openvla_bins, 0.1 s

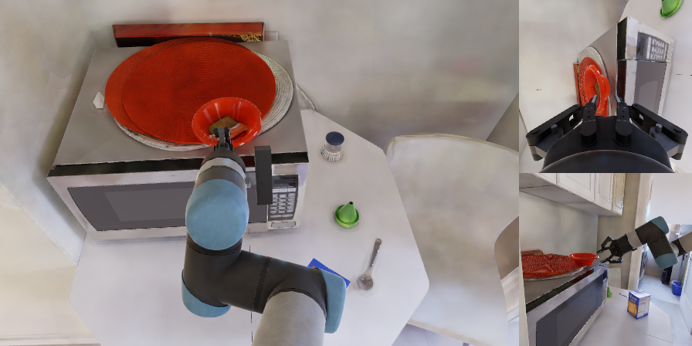R -65 -40 724, -5 -33 94, 4 94 33, 33. Camera 912, -1 -62 -78

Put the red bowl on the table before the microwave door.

128 127 130 128 128 128 99
